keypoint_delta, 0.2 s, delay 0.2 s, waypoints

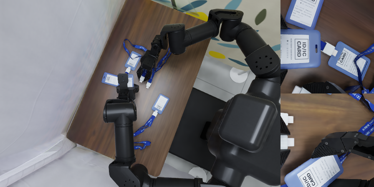R 10 1047 202, -25 82 -51, -91 -1 43, 24. L -74 1043 149, -4 93 38, 100 2 5, 66. Camera 1110, 0 99 10, 100 0 0

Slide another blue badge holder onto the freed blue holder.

R501509491476498508520498488 L492505513432498506520502482
